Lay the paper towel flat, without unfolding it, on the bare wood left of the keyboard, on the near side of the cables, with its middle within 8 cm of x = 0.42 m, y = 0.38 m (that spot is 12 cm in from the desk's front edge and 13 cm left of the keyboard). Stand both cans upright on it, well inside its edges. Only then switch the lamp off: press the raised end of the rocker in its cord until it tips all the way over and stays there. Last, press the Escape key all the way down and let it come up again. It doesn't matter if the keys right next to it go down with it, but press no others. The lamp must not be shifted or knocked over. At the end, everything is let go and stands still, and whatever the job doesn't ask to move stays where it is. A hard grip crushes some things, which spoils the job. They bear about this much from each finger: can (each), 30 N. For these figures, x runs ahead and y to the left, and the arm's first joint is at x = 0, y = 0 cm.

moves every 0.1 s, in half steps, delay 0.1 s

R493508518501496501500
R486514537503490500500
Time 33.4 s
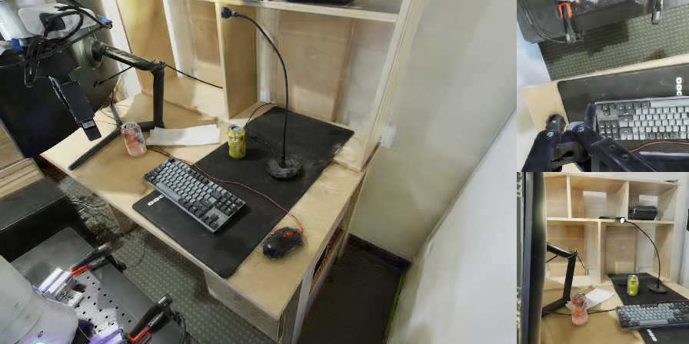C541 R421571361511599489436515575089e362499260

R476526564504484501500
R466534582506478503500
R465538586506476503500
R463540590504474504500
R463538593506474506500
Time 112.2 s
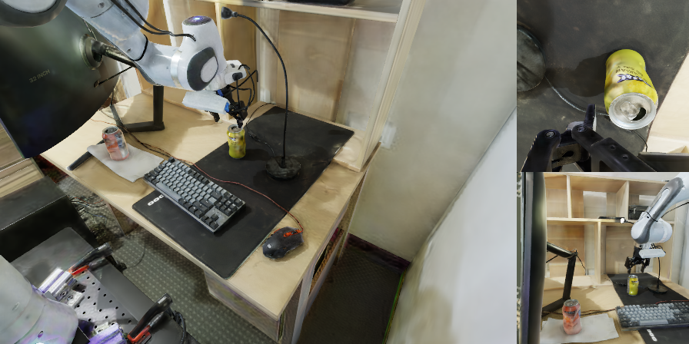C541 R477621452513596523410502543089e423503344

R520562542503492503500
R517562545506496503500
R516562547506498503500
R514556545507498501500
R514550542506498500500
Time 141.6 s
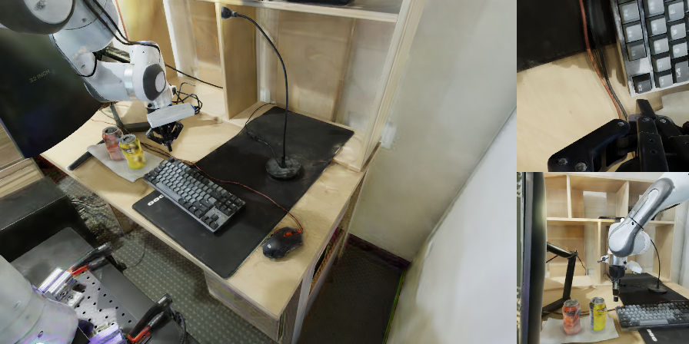C541 R422639444500600500418500443000e417504349

R499500484
R500502492
R503504497
R503504503
R503504506
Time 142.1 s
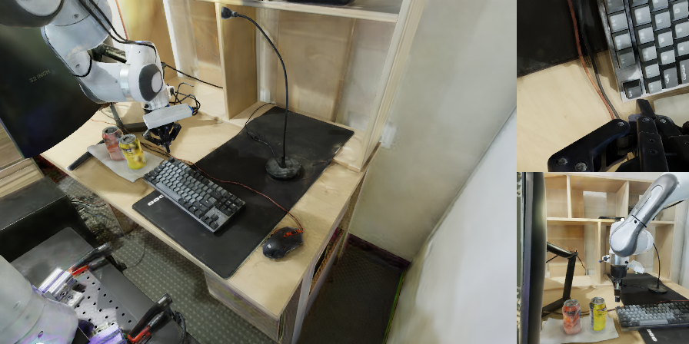C541 R422639442500600499418500443000e417503347

R500502506
R500502506
R500502506
R500502506
R500502506
R500502506
R500502506
R500504506
R499504504
R499504504
R499504501
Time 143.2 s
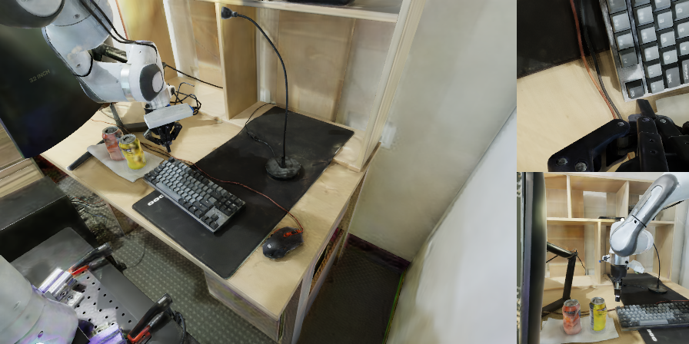C541 R422639442500600500417500444000e417503347

hold
hold
hold
hold
hold
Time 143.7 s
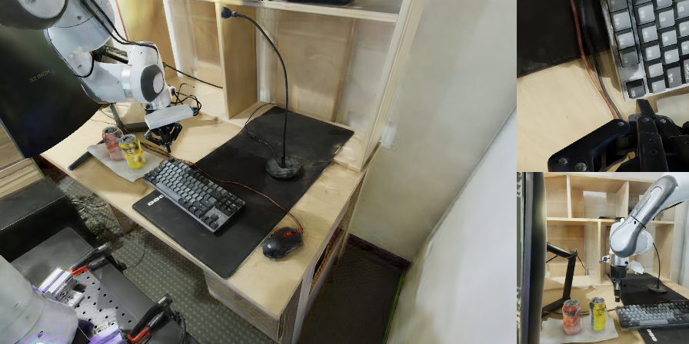C541 R422639443500600500418500443000e417503348

R500504500
R503510500
R503510500
R506514503
R508518503
R510516504
R510518504
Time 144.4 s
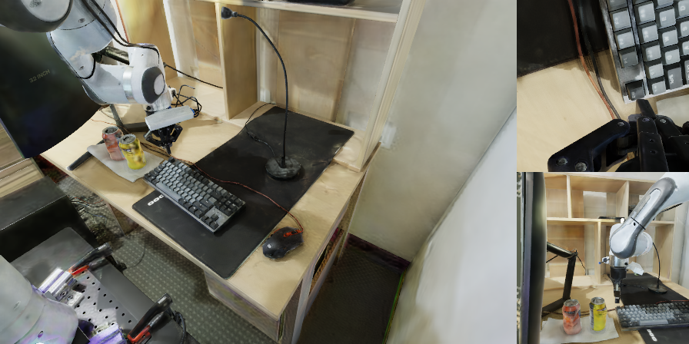C541 R422641442499600499418498443000e418504349

R510520504
R510516504
R510518504
R510520504
R510518504
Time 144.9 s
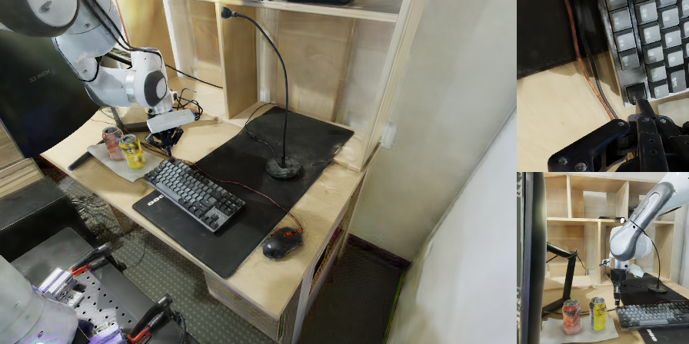C541 R422643442498600498417497444000e419506350

R510520504
R510520504503498494500
R511518506503498494500
R511520506503498494500
R510522504503500494500
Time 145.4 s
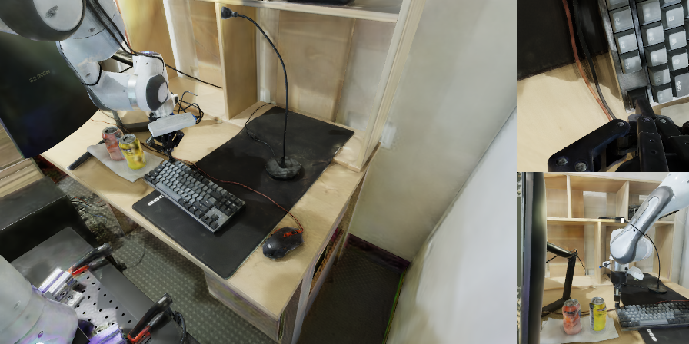C541 R422646442497600499417497444000e419507351

R510520504503500494500
R510526504503500494500
R500500500500500500500
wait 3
R501484499
R501468499
R508438492500500500540
R517410483499500499540
R535386465499500499540
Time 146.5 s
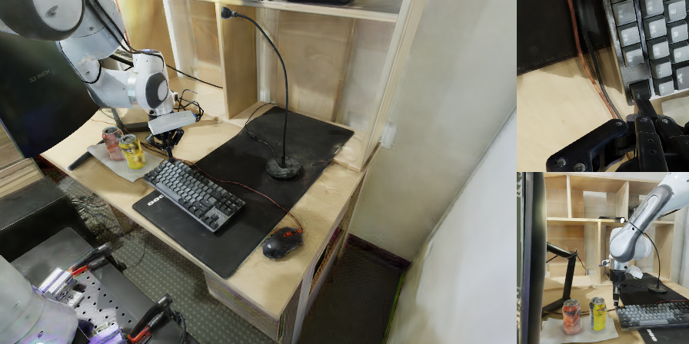C541 R422642444497600500418497444012e419505349

R551372452497500497540
R558376439497500497540
R558386431497500497540
R547406431497500497540
R540422435497500497539
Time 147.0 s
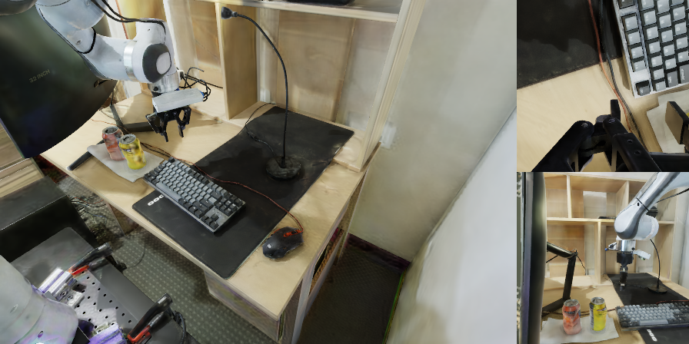C541 R431624441496600500418497444053e417498340

R526442443497500497530
R518456451497500497521
R509472460497500497512
R503484466
R499490470
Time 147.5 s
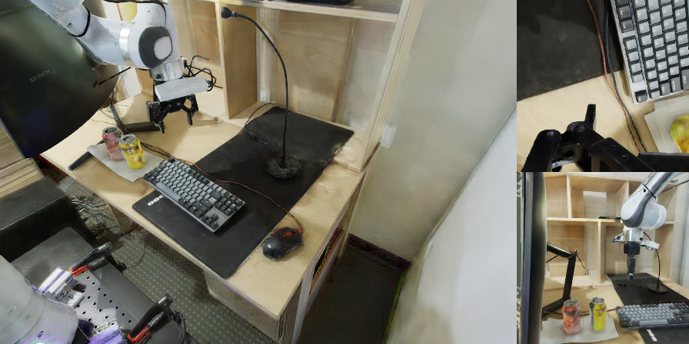C541 R436615436497600500418497443088e414493333

R499494473
R500492475
R500492475
R500490477
R500492483
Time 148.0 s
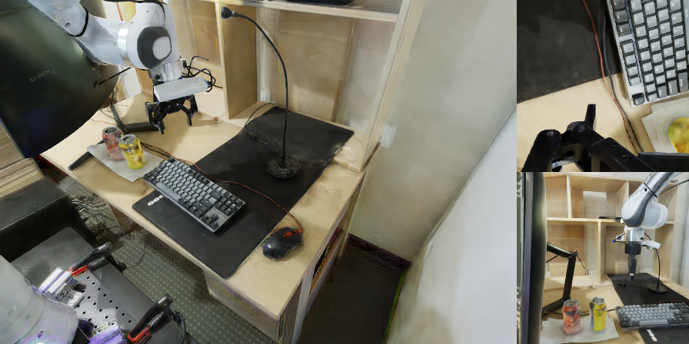C541 R436614434497600499418497443088e413492332

R499494490
R500498497
hold
R500504503
R501504504
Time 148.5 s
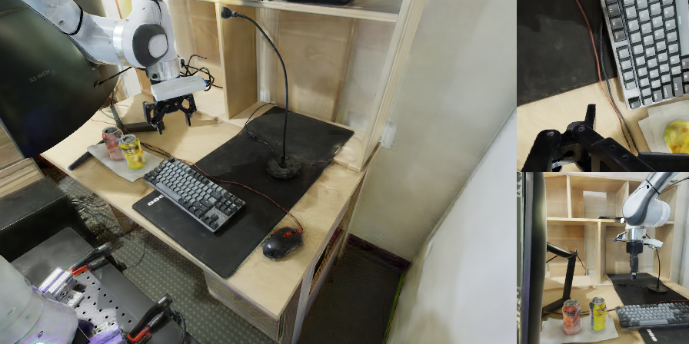C541 R436613432498600499418498443088e411491331

R501504504
R501502504
R500502506
R500502506
R500502506
R500502506
R500502506
R500502506
R500502506
R500502506
R500502506
R501500504
R500500503
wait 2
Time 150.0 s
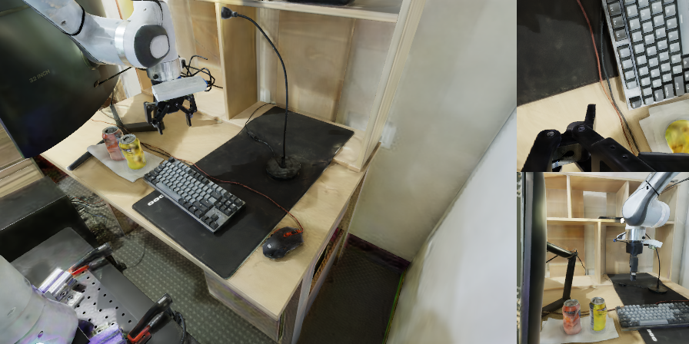C541 R436614433498600499417497444088e412491331

hold
hold
hold
hold
hold
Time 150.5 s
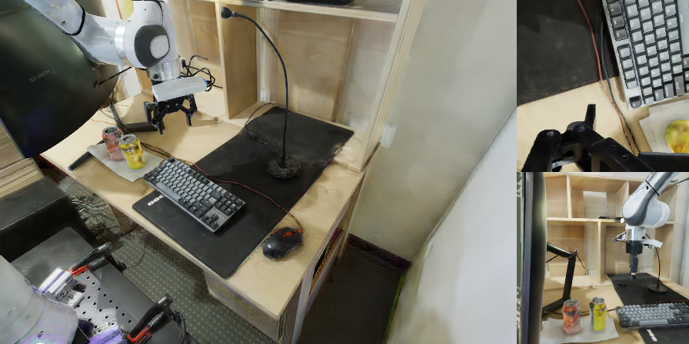C541 R436614433498600499418497444088e412491331

hold
hold
hold
hold
hold
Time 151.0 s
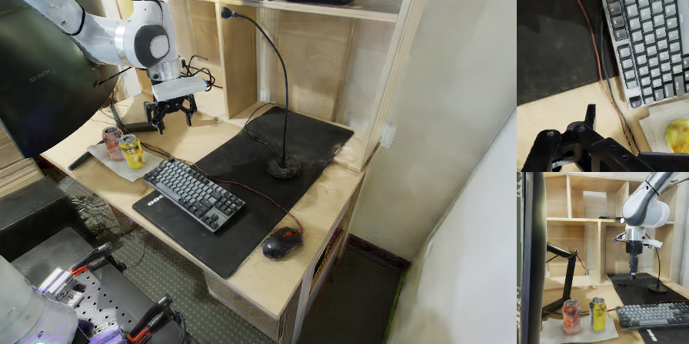C541 R436614433498600499418497444088e412491331

hold
hold
hold
hold
hold
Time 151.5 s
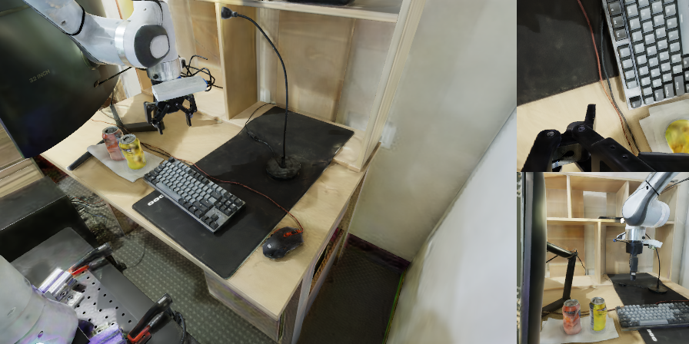C541 R436614433498600499418497444088e412491331

done
